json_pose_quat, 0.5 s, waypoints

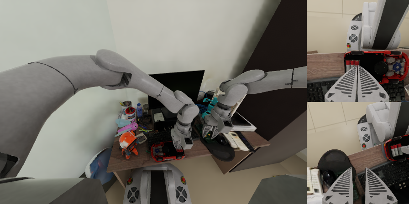R 230 -329 148, 0 0 -100, 20 98 0, 39. L 199 -131 78, 2 0 -100, -8 100 0, 0. Base. Camera -117 25 645, 84 0 -54, -1 -100 -1
{"right": {"position": [0.230, -0.329, 0.148], "rotation": [0.001, -0.100, -0.995, 0.001], "gripper": 0.039}, "left": {"position": [0.199, -0.131, 0.078], "rotation": [0.011, -0.041, 0.999, 0.000], "gripper": 0.000}, "base": [0.000, 0.000, 0.000]}

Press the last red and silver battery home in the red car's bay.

{"right": {"position": [0.230, -0.329, 0.149], "gripper": 0.040}, "left": {"position": [0.200, -0.131, 0.070], "rotation": [0.013, -0.040, 0.999, 0.000]}}
